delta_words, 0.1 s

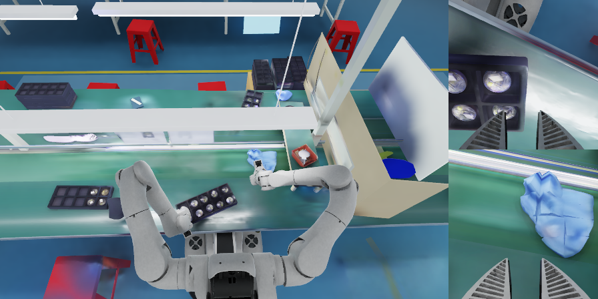R 209 1263 679, 0 86 51, 98 -11 18, 39. L -229 1313 460, -20 89 41, -89 1 -46, 40. Camera 1385, 1 82 57, 100 -2 0

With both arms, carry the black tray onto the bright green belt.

R left 67 down 34 near 63 tipnear 3 ccw 10 tipleft 2 open 1 L right 0 tipaway 0 close 1
